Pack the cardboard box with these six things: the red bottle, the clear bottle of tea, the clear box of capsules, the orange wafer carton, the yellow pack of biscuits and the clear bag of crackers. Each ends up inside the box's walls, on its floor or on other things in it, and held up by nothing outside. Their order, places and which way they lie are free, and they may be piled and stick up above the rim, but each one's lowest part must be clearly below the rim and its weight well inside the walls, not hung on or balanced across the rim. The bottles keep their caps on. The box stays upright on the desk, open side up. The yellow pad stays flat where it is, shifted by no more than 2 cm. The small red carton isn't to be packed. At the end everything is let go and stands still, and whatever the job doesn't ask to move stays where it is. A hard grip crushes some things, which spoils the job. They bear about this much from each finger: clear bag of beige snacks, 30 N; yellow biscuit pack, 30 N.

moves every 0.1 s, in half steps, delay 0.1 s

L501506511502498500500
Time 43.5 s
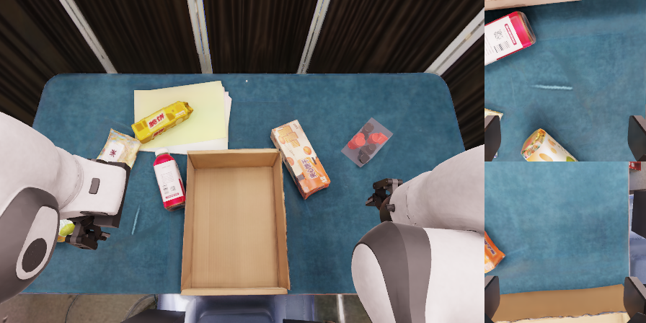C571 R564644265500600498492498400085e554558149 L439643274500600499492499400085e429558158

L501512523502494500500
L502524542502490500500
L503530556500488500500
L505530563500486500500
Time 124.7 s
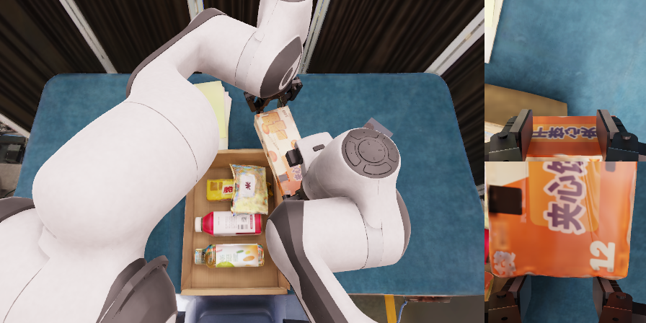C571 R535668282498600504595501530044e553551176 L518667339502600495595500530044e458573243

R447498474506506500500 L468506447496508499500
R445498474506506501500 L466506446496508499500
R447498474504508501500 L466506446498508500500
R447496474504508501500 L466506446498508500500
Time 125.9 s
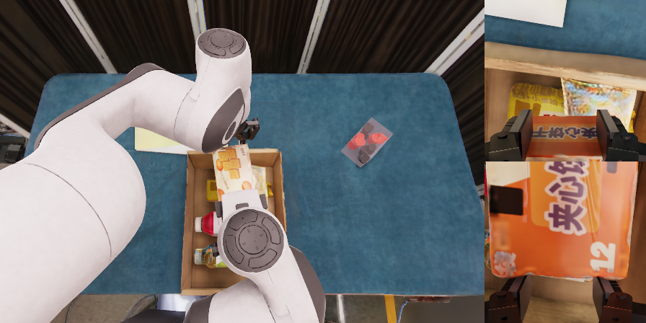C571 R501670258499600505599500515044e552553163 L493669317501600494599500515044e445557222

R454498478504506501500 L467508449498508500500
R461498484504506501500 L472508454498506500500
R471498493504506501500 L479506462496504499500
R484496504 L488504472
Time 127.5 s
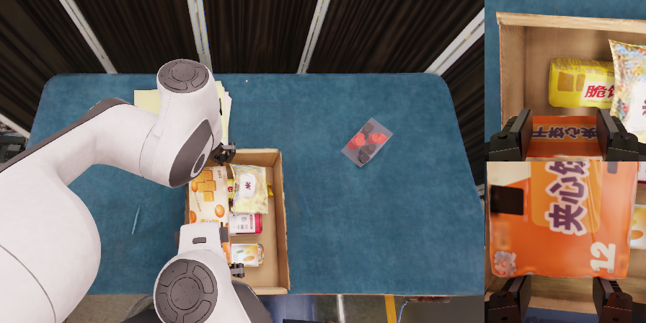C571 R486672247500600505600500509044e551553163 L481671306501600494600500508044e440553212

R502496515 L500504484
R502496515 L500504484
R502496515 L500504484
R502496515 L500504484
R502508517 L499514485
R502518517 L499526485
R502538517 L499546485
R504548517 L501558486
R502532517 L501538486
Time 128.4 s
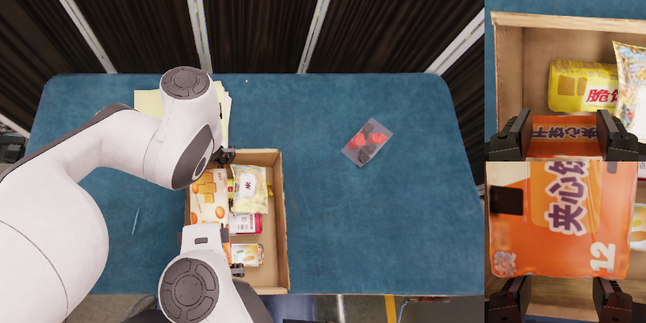C571 R486679246500600504600500509044e549552167 L481678306501600494600500509044e441554215

R501526519 L501532488
R500522518 L499530487
R502532517 L499540485
R502518517 L499528485
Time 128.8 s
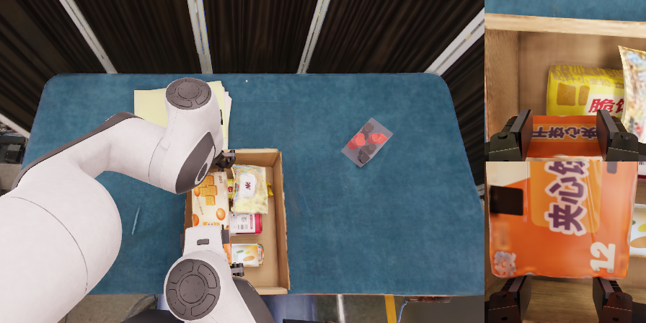C571 R486686247500600504600500509044e547551173 L481685306501600494600500508044e442555219

R502510517 L499516485
R501510515 L500516484
R502514515 L500522484
R502512517 L501522486
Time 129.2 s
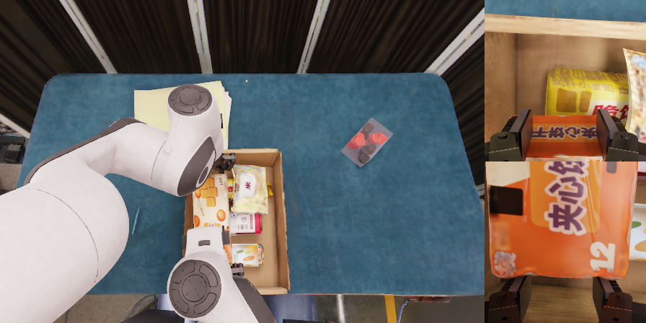C571 R486689247500600505600500509044e545551177 L481688306501600494600500508044e443556221

R502508517 L499518485
R501510515 L500518484
R502512515 L500520484
R502506517 L500514484
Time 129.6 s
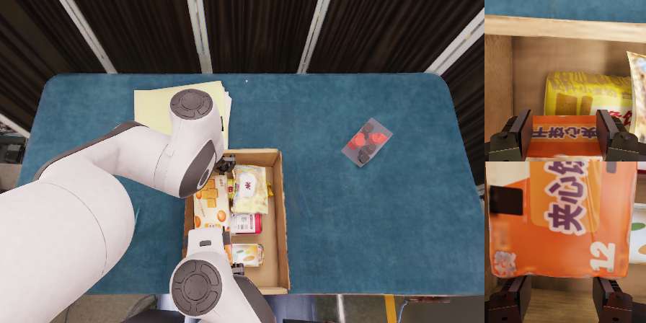C571 R486692247500600505600500509044e544551180 L481691306501600494600500508044e443557223

R502498517 L499506485
R500492516 L500502484
R501492515 L500502484
R501494515 L500502484
R501494515 L500502484
R502494515 L500504484
R502494515 L500504484
R502494515 L500502484
R502494507 L500502492
R503494497 L498502501
R505494489 L498504510
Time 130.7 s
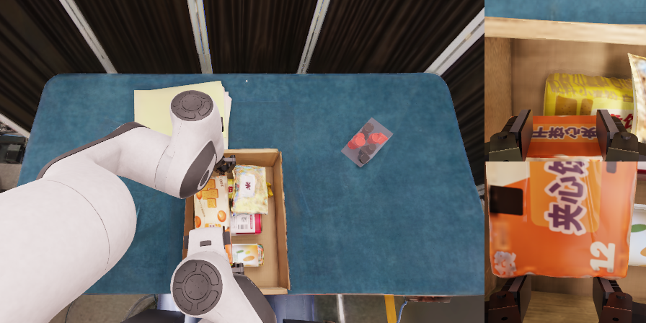C571 R486692247499600505600500509044e544551180 L481691306501600493600500509044e444557224

R505496481 L498502516
R505456489 L500456510
R503412497 L500412502
R502428500 L499428496
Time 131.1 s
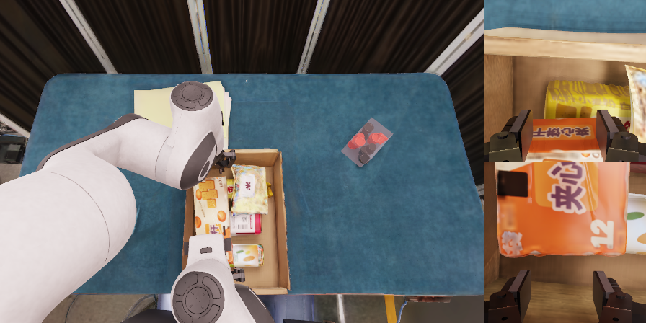C571 R486683245499600507600501508044e547551173 L481683309500600493600500508044e443557224

R503480495 L498480493
R508520502 L499522498
R502506507 L502510500
R501496504 L500492498
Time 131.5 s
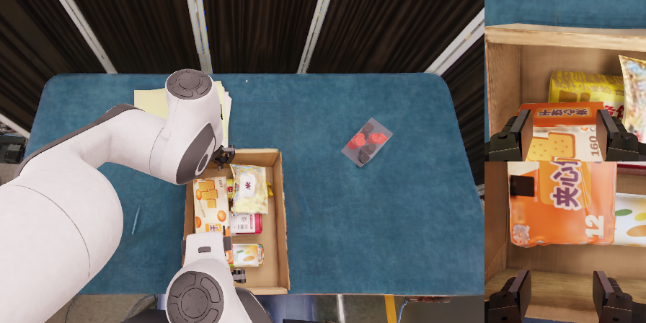C571 R486681244499600506600501509044e550552166 L481681309500600493600500508044e442556220

L501496496
R504500501
hold
hold
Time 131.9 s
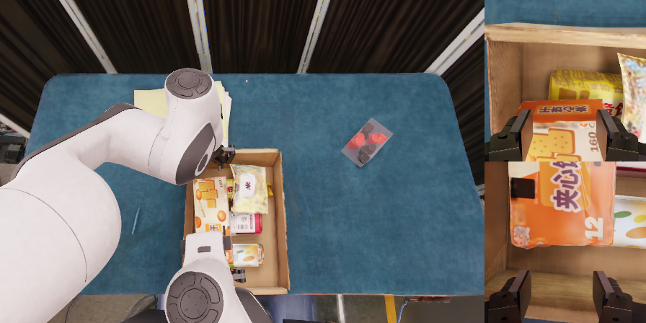C571 R487681245499600506600500509044e550552166 L481681308500600493600500508044e442555219

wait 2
R510500509500502500540 L500498502500498500540
R520500517500504500540 L498496501500498500540
R539500532500508500537 L497492503500500500537
R548498541500510500528 L498488501500500500528
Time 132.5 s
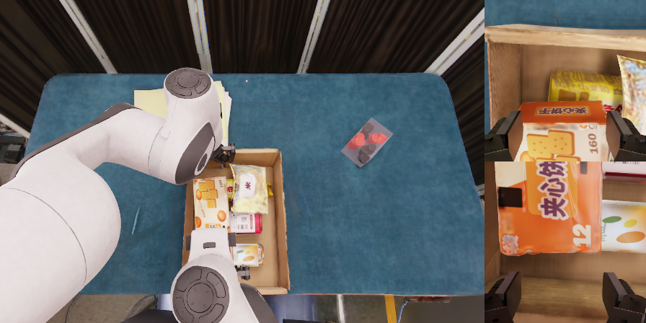C571 R491681248500600506600500505066e550552166 L481680309501600493600500509066e442555219

R554498546500510500519 L496484501500500500519
R553500544498510500509 L496484501500500500510
R551500544498510500500 L496484501
R551502544498510501500 L498486501
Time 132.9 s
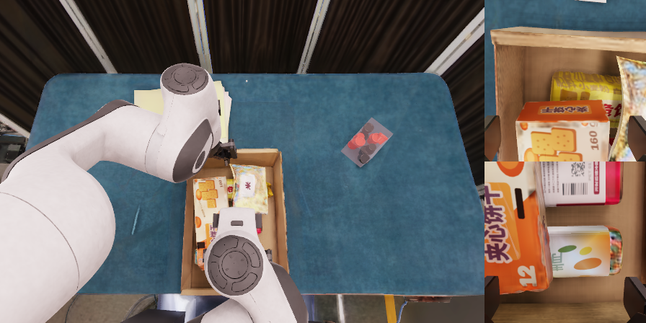C571 R502680257501600506600499496085e549552169 L480677310501600494600500508085e441555218

R549500545498510501500 L496484501502500500500
R551502546498510501500 L495486503
R549500545500510500500 L494486500
R551500546500510500500 L495488503
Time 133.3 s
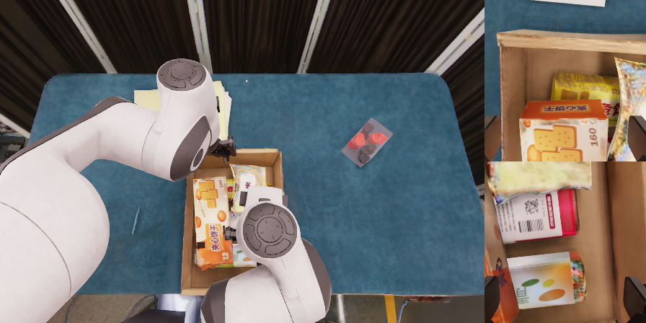C571 R513680267501600505599500488085e549551173 L480675310501600495600500509085e441554216

R551500546500510500500 L495484503
R551502546498510501500 L495484503
R551502546498510501500 L494484500
R551502546498510500500 L493486502502500500500
